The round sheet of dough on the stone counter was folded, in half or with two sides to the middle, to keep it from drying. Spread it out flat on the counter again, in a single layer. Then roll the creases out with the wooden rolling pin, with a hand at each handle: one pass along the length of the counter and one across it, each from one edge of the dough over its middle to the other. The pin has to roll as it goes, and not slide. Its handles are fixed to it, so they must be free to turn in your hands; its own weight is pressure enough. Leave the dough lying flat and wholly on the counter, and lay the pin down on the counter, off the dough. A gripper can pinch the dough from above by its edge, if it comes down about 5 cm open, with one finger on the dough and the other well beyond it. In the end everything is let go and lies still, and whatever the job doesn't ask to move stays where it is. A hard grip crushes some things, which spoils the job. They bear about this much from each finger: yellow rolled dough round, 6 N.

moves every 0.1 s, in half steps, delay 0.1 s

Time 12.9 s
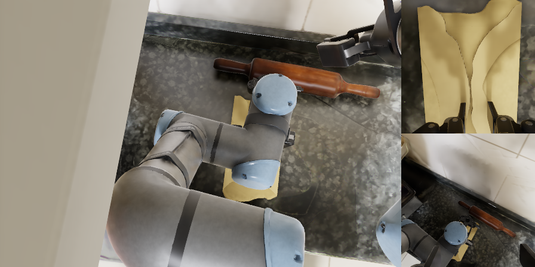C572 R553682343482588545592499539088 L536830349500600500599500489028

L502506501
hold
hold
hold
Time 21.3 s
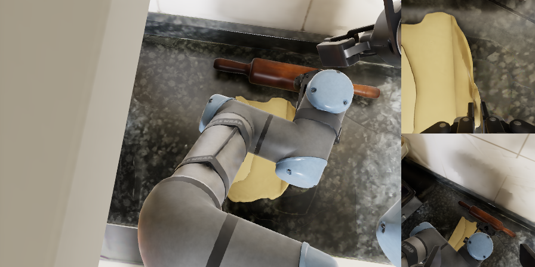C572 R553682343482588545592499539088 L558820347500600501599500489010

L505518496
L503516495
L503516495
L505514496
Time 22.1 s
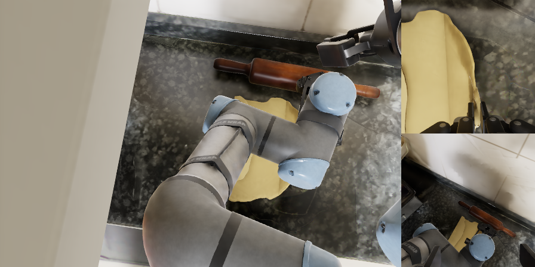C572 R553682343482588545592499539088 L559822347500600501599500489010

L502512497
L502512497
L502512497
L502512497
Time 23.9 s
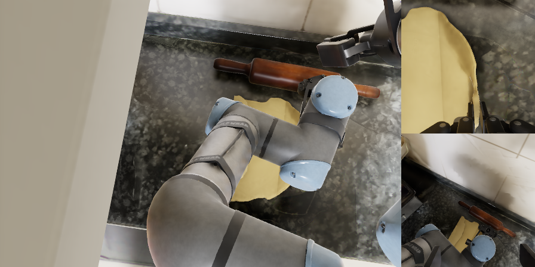C572 R553682343482588545592499539088 L560825347500600500599500489010

L500500500500500500531
L500500500500500500531
L500500500500500500518
hold
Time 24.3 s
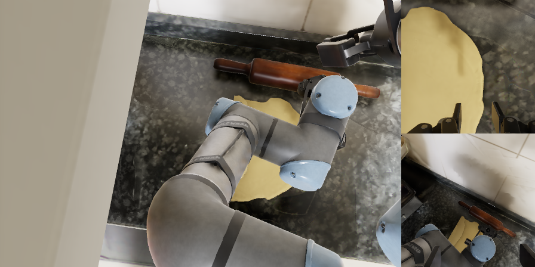C572 R553682343482588545592499539088 L560825346500600500599500489040

hold
hold
hold
hold
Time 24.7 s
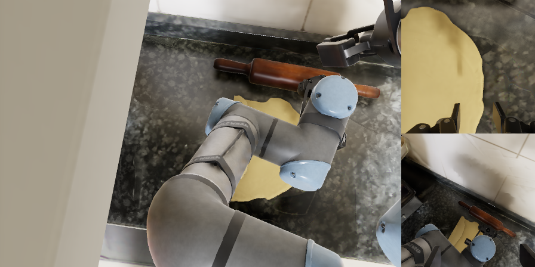C572 R553682343482588545592499539088 L560825346500600500599500489041

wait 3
L500488500
L500476500
L500464500
L500460503
L488470504500500500509
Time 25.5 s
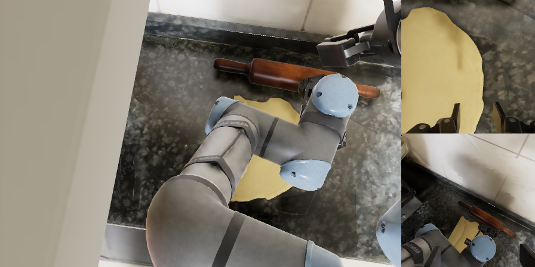C572 R553682343482588545592499539088 L560823346500600500599500489041

L477480506500500500509
L464490506500500500509
L457496506500500500509
L453498508
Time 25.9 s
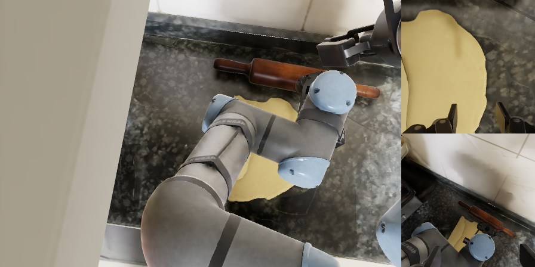C572 R553682343482588545592499539088 L557821347500600500599500489050

L453498508
L460498508
L460498508
L460500508
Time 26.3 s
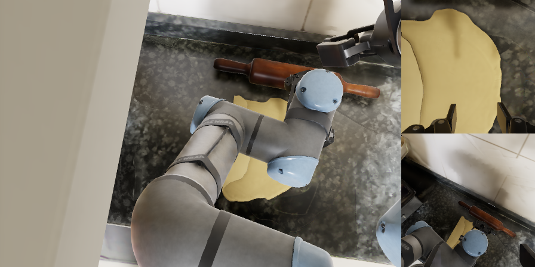C572 R553682343482588545592499539088 L552821347500600500599500489050

L457500509
L454500509
L454500509
L457500509
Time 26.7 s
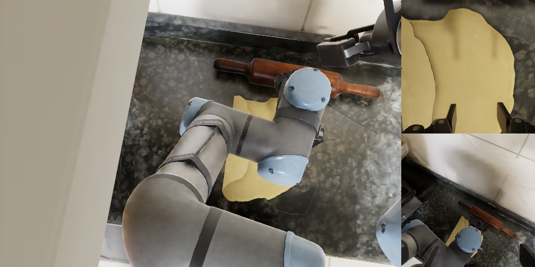C572 R553682343482588545592499539088 L547822348500600500599500489050

L460500508
L464498506
L467498506
L471498506
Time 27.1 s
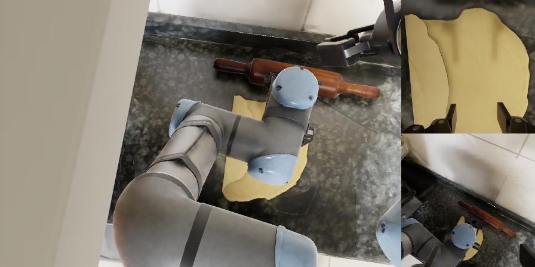C572 R553682343482588545592499539088 L542822349500600500599500489050

L473498508
L475498507
L477498506
L479498505
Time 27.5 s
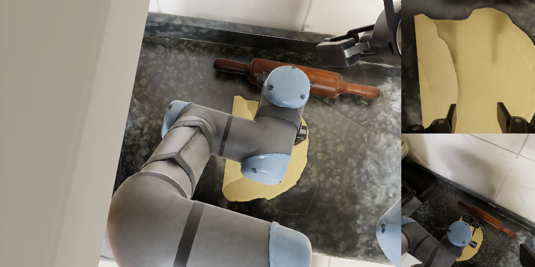C572 R553682343482588545592499539088 L539822349500600500599500489050

L482498505
L482496505
L485496504
L487496505
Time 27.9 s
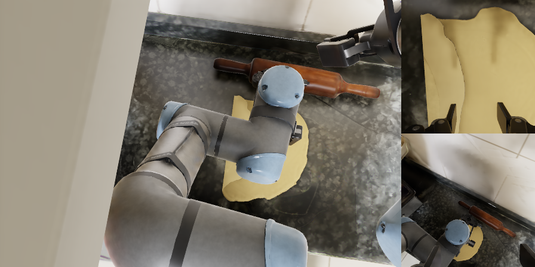C572 R553682343482588545592499539088 L537823349500600500599500489050

L487496505
L489496505
L489496505
L490496503
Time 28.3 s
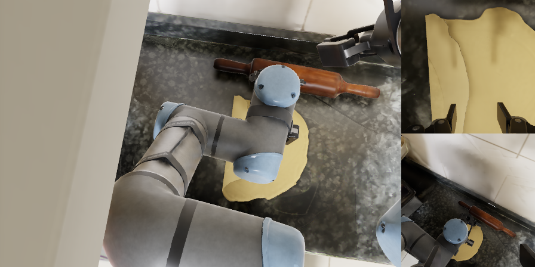C572 R553682343482588545592499539088 L536823350500600500599500489050

L490496503
L490496503
L490496503
L490496503
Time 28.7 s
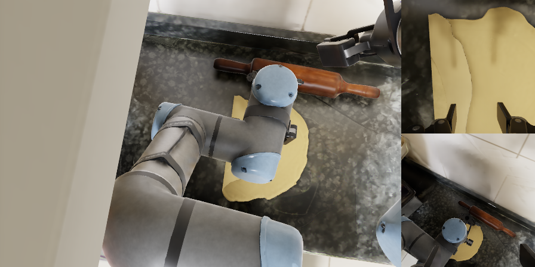C572 R553682343482588545592499539088 L534823350500600500599500489050

L490496503
L492496504
L491496506
L492496504
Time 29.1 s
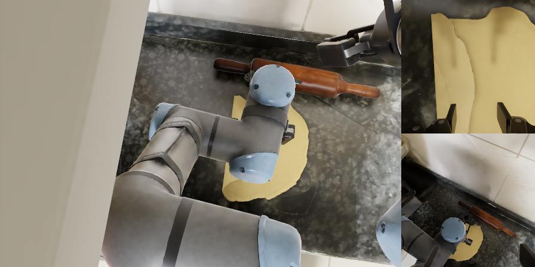C572 R553682343482588545592499539088 L533823350500600500599500489050

L495496504
L495496504
L498496503
L498496503
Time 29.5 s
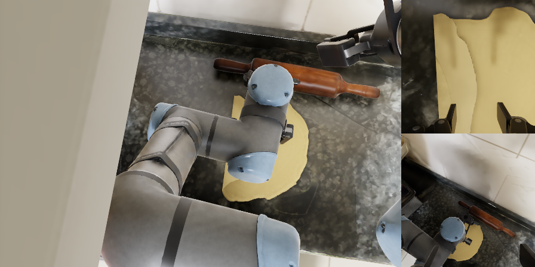C572 R553682343482588545592499539088 L533823350500600500599500489050

L499496502
hold
hold
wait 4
L501508506500500503483
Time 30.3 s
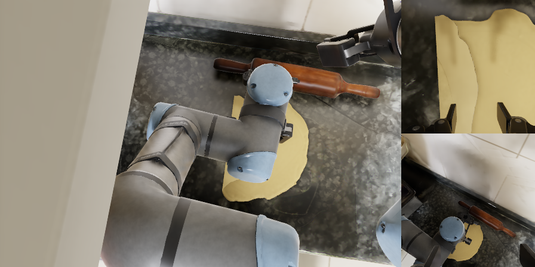C572 R553682343482588545592499539088 L533822350500600500599500489050

L501514513499496504483
L501518516500494507483
L503524517500492507490
L501524516500492507495
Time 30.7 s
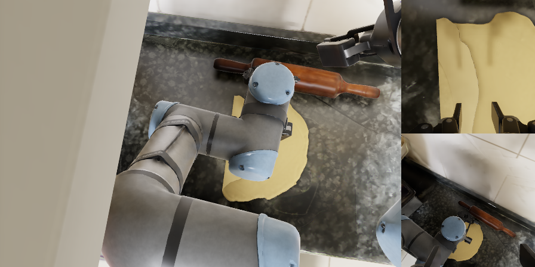C572 R553682343482588545592499539088 L533823352498600500599502490035

L501522516500494507500
L502522514500494507500
L502520514498494506500
L502518511499494504500
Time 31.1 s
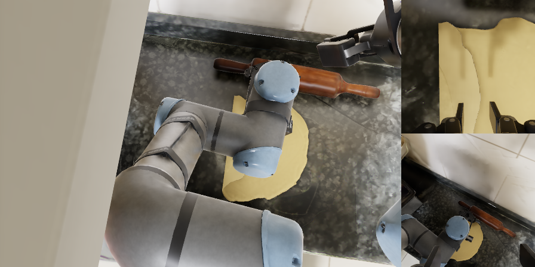C572 R553682343482588545592499539088 L533825354495600501600505493033

L502516511499494504500
L501516508499496504500
L501514508
L500514507499496504500
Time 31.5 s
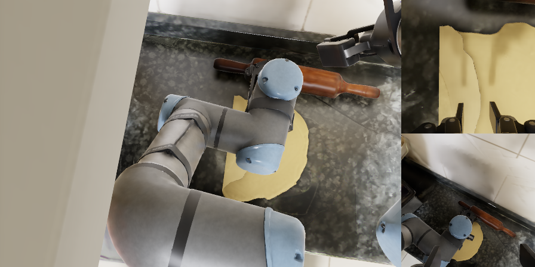C572 R553682343482588545592499539088 L533827355493600500600507495033

L501514506
L501512506
L502510504
L502510501
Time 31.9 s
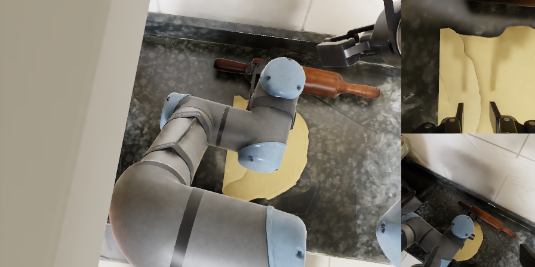C572 R553682343482588545592499539088 L533828356492600500600508496033

L502510501
L500512500
L501512498
L501512498
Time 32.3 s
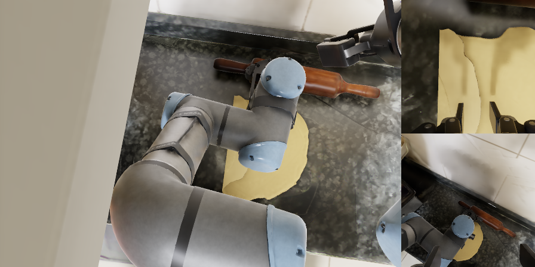C572 R553682343482588545592499539088 L533829356492600500600508497033

L501512498
L500510500
L500512500
L500512500
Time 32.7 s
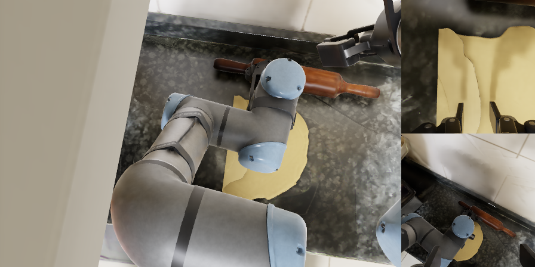C572 R553682343482588545592499539088 L533829356492600500600508497033

L500510500
L500508500
L501508498
L501506498
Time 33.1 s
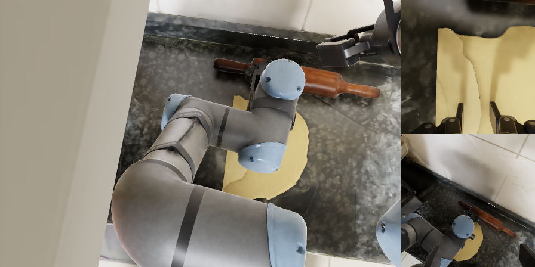C572 R553682343482588545592499539088 L533830356492600500600508497033

L501506498
L500504500
hold
hold
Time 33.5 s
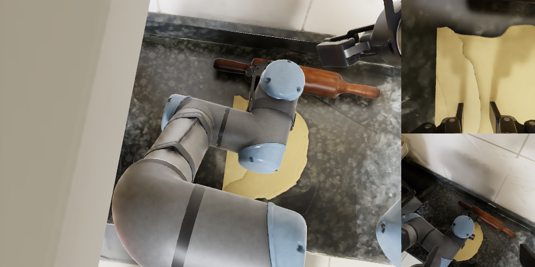C572 R553682343482588545592499539088 L533831356492600500600508497033

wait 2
L500498500502500501491
L500498500502500501491
L500498500500500500491
hold
